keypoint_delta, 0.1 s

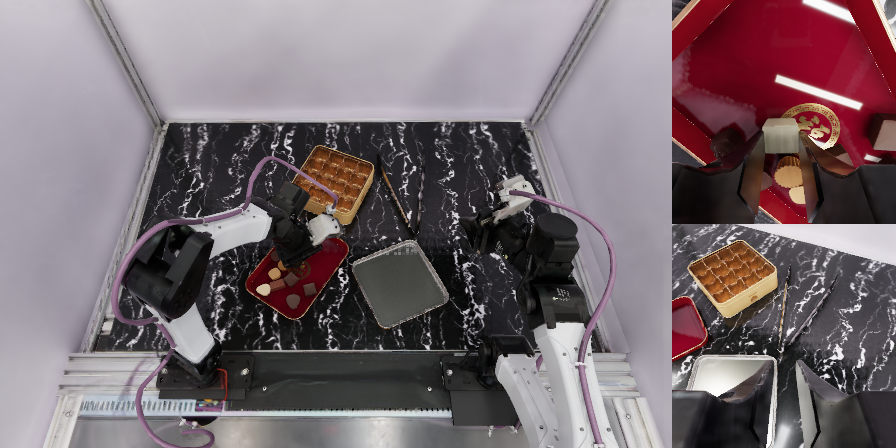R 263 691 432, -41 25 88, 91 0 42, 22. L -98 915 457, 35 93 14, 35 1 -94, 28. Camera 938, 0 86 52, 100 0 0

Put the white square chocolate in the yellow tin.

R500500500504500502496500498 L499463501501498513502498500
